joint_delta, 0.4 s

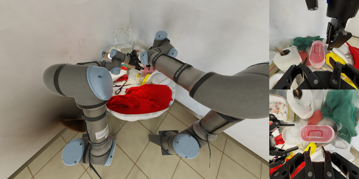R joints -68 -110 -93 -67 90 22, 612 -200 148, 0 0 -100, 0 -100 0, 44. L joints -96 -128 -92 -32 35 66, 660 -124 138, 9 -84 -54, -99 -12 3, 82. Camera 78 -5 762, 46 -4 -89, -3 -100 3

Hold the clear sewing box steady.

R500500500500500500499 L502460497537476519495
